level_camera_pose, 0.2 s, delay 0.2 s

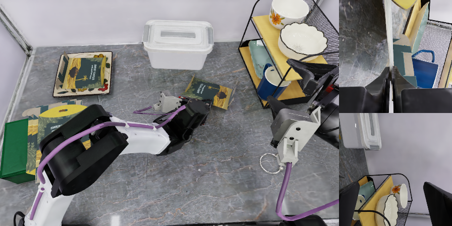R 213 356 262, -65 18 74, 14 -93 35, 84. L 121 641 399, 31 41 86, 18 -91 37, 2. Camera 707, 0 87 49, 100 1 0
R553589316435518574514407535084 L530660350531541586518409537002

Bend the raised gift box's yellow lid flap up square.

R554592317437521575514408537084 L531662351530538587513407535000
